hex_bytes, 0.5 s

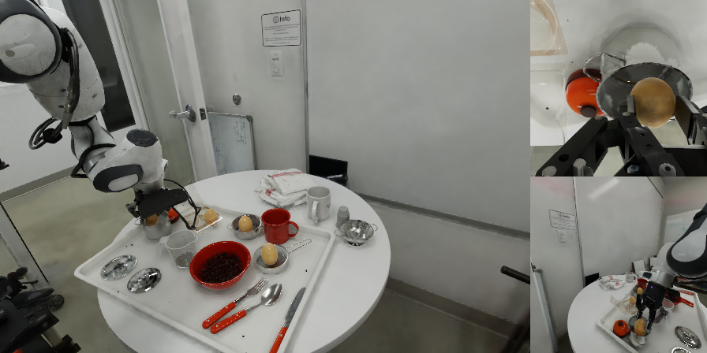R -425 508 779, -30 89 34, -76 -1 -65, 38. Camera 598, -4 46 89, 100 9 0

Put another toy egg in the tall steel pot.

8457FF888800800800FFF
